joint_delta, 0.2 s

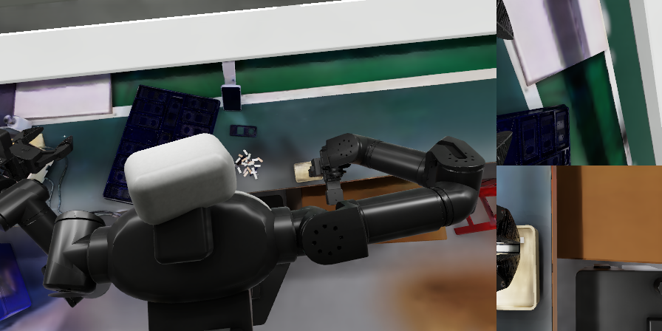R joints -106 -85 152 -121 62 -30 40, 188 -367 41, 0 0 -100, 0 100 0, 10. L joints 13 16 44 -131 -18 55 -80, 376 446 249, 74 -31 -60, -38 -92 1, 92. Camera 15 -100 1197, 20 -2 -98, -11 -99 0

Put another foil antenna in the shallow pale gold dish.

R510514503506504513491497
